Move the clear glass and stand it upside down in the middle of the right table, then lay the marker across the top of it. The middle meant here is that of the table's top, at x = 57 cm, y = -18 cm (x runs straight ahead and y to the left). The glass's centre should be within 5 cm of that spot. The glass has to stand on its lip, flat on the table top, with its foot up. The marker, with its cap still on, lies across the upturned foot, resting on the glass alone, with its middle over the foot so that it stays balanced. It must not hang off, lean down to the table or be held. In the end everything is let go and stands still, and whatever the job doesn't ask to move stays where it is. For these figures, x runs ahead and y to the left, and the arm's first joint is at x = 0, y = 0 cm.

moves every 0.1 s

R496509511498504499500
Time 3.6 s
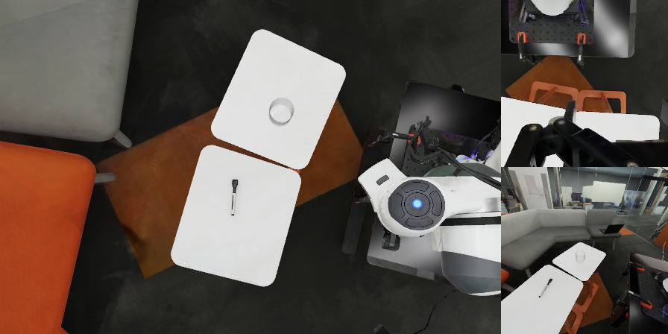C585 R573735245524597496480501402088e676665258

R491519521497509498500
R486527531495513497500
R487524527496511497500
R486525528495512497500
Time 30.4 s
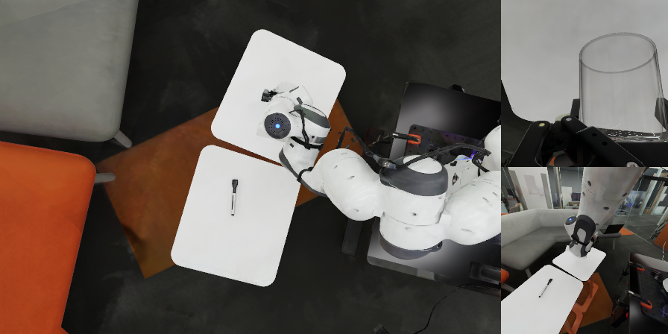C585 R528851341516586549403503526079e577719245

R488507516532496495490
R486508515527496496490
R484509513521497497490
R484508513516497497490
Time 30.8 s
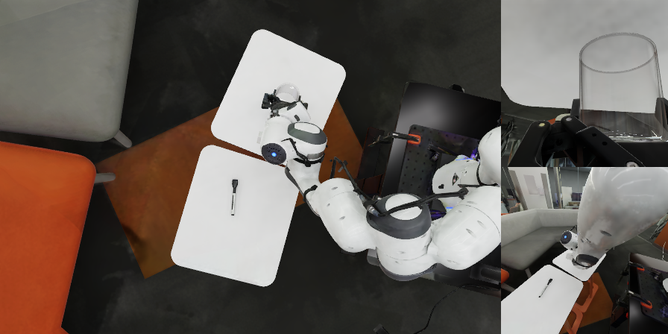C585 R529854342518572567403501525079e578735231

R485506512513498498490
R485505510512498498490
R486504508511498498490
R486502505509498498490
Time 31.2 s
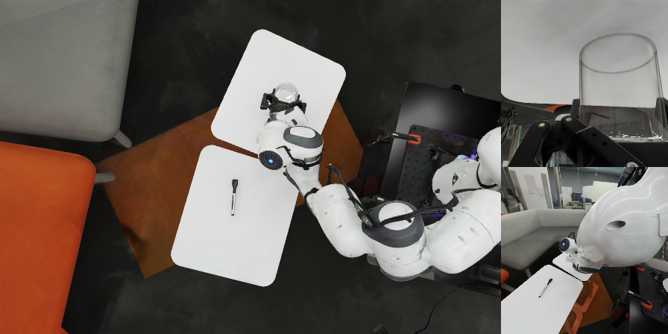C585 R528856344519566572403501525079e579743229

R487500504506498499490e501515499
R487500503505498499490e500509502
R488500503504498500490
R488500502503498500490
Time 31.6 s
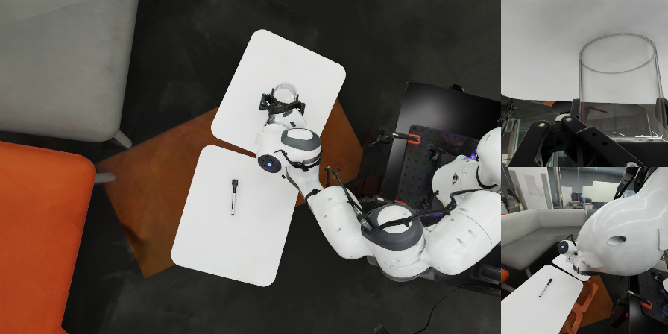C585 R527856344519564575403500524079e579745228

R490500503
R493500503
R497501503
R499501502
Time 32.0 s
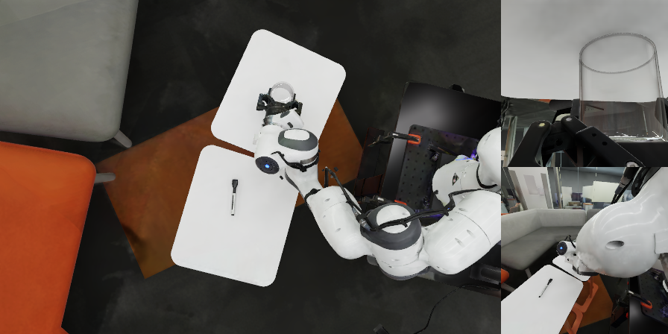C585 R525856345518562576403500523079e579746228

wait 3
R501501498
R501501498
R501501498
R501501498
R501501498
R501501498
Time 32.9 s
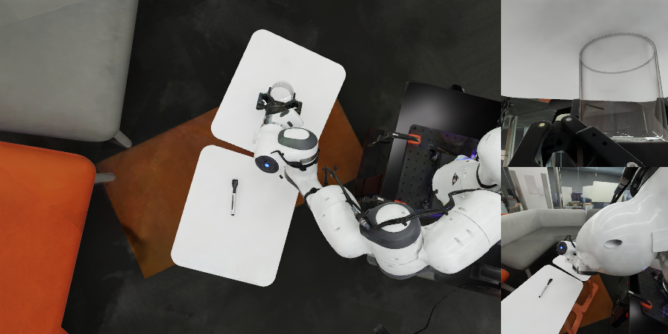C585 R525856346518562576403500523079e579746229

R501500498499500500514
R501500498499500500510
R500498495499500500510
R499496492
